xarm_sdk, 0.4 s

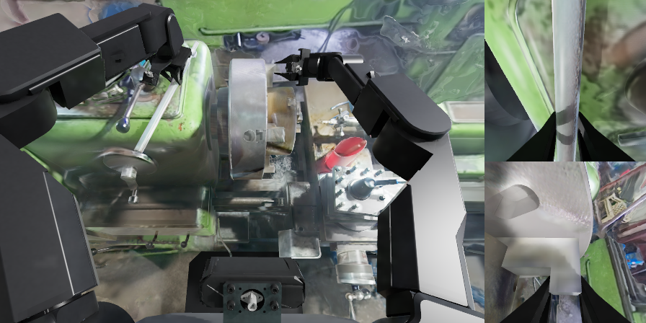R 691 -99 -28, 39 82 -42, 71 2 70, 26. L 589 199 28, -4 1 -100, 29 96 0, 20. Camera 111 7 547, 41 1 -91, 1 -100 0
right.set_servo_cartesian([690.6, -98.7, -27.9, 120.6, -35.2, 135.9])
right.set_gripper_position(222)
left.set_servo_cartesian([588.7, 199.4, 28.2, -179.9, -2.4, 163.0])
left.set_gripper_position(171)

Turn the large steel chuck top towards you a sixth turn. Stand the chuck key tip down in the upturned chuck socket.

right.set_servo_cartesian([683.8, -97.9, -23.7, 117.7, -33.3, 137.2])
right.set_gripper_position(0)
left.set_servo_cartesian([584.8, 191.1, 65.0, -179.0, -2.4, 163.4])
left.set_gripper_position(0)
